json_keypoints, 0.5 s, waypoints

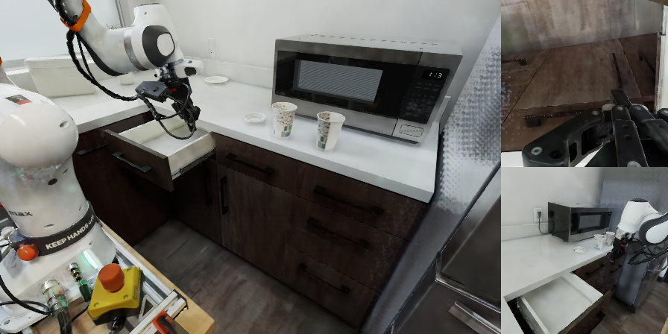R 429 102 66, 19 -8 -98, 10 99 -7, 0. Camera -44 -509 405, 66 51 -55, 62 -78 2
{"arm": {"points": [406.7, 112.5, 183.1, 428.4, 92.4, 66.4, 430.4, 112.2, 65.1]}}

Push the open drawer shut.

{"arm": {"points": [300.2, 290.0, 137.5, 325.9, 259.9, 23.8, 336.0, 277.2, 23.2]}}
